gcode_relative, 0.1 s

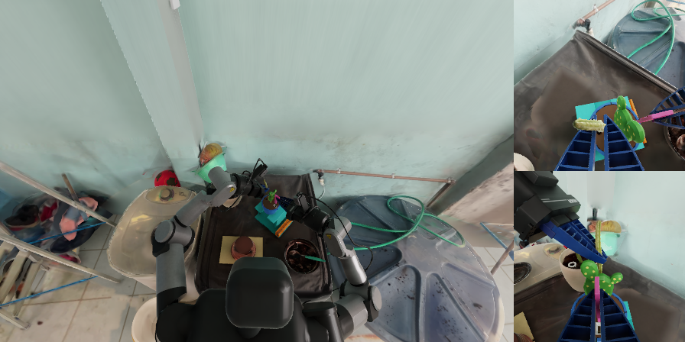R 486 -121 264, 65 74 -18, 76 -65 3, 4. L 538 -61 274, 39 -65 -65, -80 -59 11, 8. Camera -51 -15 1063, 67 0 -75, 2 -100 1

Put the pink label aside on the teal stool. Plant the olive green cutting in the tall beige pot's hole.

T1 G91 G1 X0.0 Y0.0 Z0.0 A0.0 B0.0 C0.0 S0.0
T2 G91 G1 X0.0 Y0.0 Z0.0 A0.0 B0.0 C0.0 S0.0
